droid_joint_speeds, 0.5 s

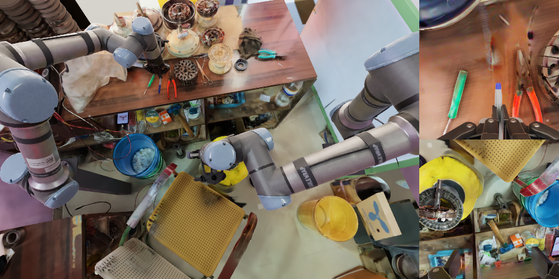R joints 17 -111 -94 -62 71 -77, 32 -19 162, 29 14 -95, -7 99 12, 87. L joints -124 -124 -87 -60 90 -29, 487 193 62, -1 0 -100, -9 -100 0, 7. Camera -178 -29 962, 31 -1 -95, -6 -100 0

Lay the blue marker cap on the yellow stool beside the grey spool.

[0.27, -0.17, 0.06, 0.03, -0.03, -0.30, 0.00, 0.00, 0.00, 0.00, 0.00, 0.00, 0.00, 1.00]
